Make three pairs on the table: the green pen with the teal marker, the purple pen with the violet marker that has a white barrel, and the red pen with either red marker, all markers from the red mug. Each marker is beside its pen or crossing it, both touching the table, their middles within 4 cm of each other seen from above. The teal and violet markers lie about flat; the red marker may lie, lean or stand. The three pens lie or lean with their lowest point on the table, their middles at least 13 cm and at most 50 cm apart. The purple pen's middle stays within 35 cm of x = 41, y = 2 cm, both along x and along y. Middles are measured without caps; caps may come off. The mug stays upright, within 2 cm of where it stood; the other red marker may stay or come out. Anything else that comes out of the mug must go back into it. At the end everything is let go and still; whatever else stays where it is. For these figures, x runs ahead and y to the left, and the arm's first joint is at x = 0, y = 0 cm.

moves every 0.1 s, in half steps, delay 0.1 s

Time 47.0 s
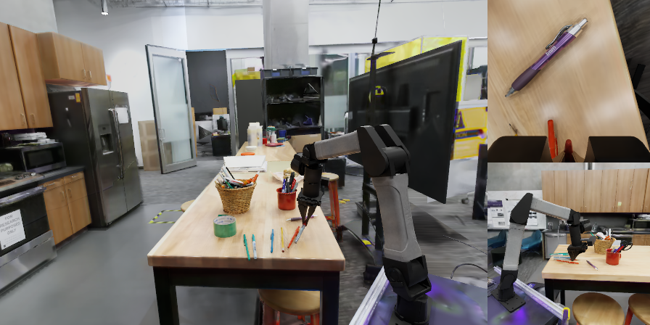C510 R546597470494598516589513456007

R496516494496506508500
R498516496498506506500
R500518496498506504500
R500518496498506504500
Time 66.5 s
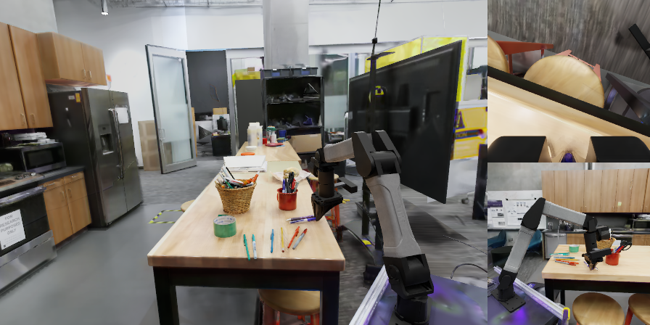C510 R563602495510598517520514403008

hold
hold
hold
hold
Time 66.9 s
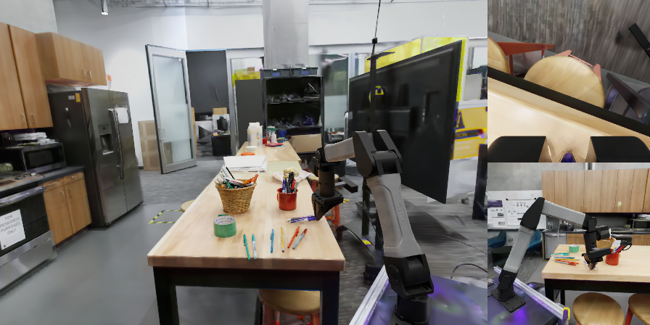C510 R564602495510598517519515403008

hold
R500500500500500500516
R500500500500500500516
R500500500500500500510
hold
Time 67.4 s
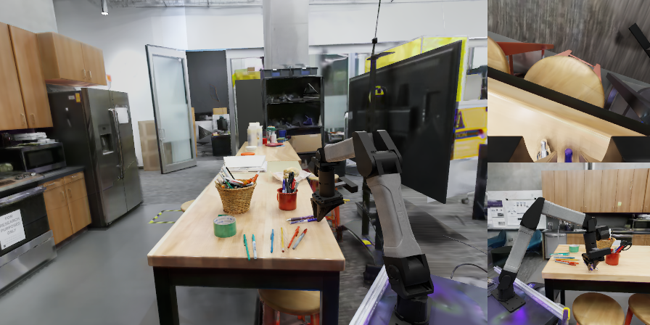C510 R564602495510598517519515403024

hold
hold
hold
R498482498
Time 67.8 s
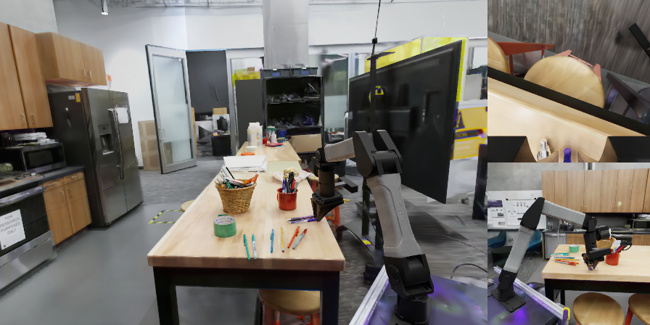C510 R564602495510598517519515403023

R498464496
R496434496504500502500
R490404508514500503500
R488376512522500505500
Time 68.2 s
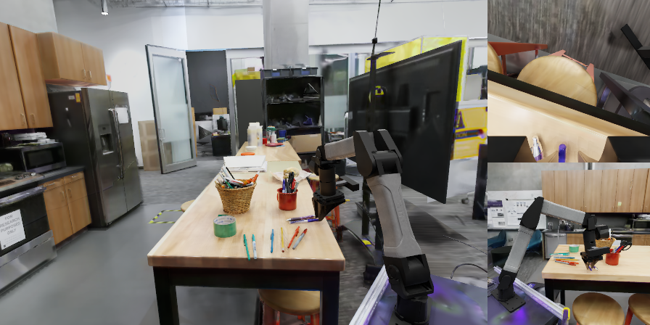C510 R564597492510598514519512403023

R488362512526498505500
R490400512520498505500
R490444512514498503500
R492484506
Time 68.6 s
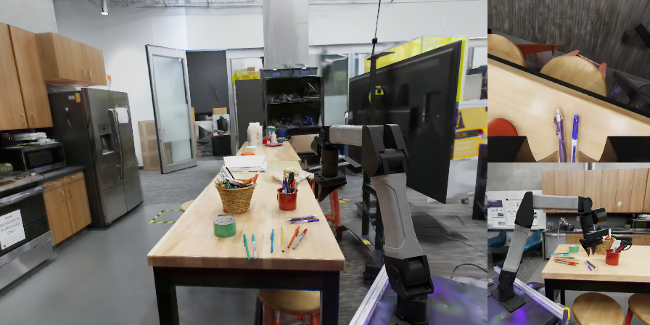C510 R564579493508596525518524405023

R494498504
R494498504
R494498504
R494498506
R494500506
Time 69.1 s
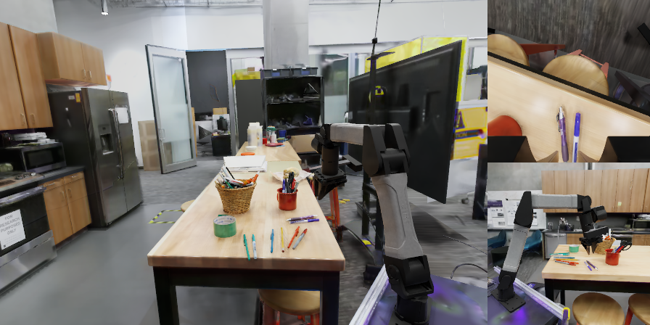C510 R564579493508596526518524405023

R496504504
R496510502
R496510502
R496510500
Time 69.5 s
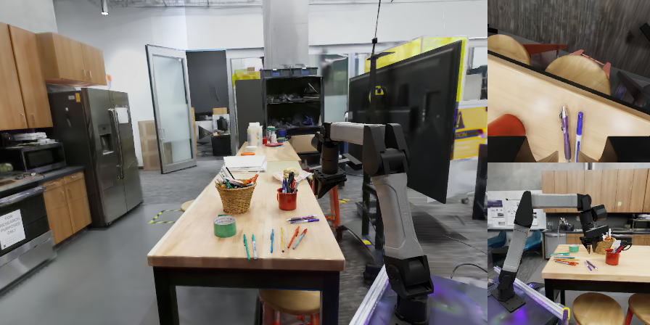C510 R563578494508596526518524405023

R498506500
hold
hold
hold
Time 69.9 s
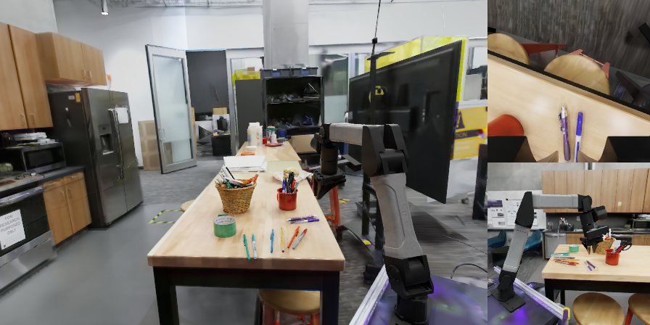C510 R563579494508596525519524405023

hold
hold
hold
hold
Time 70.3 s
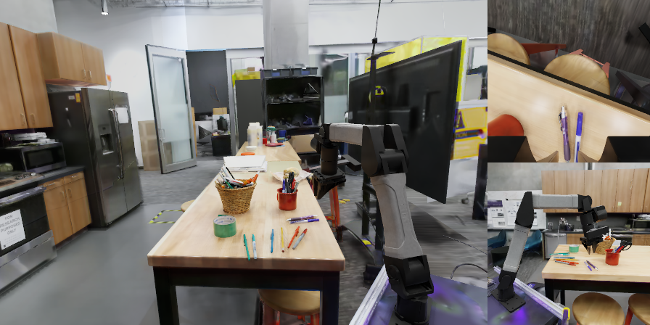C510 R563579494508596525519524405023

hold
hold
hold
hold
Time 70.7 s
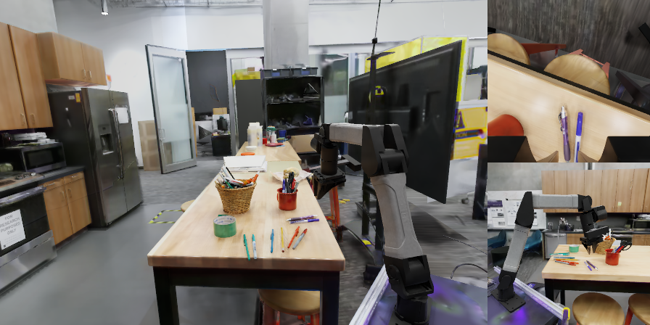C510 R563579494508596525519524405023

hold
hold
hold
hold
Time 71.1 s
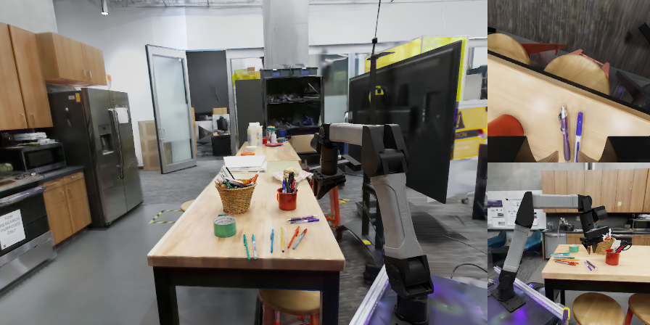C510 R563579494508596525519524405023

done
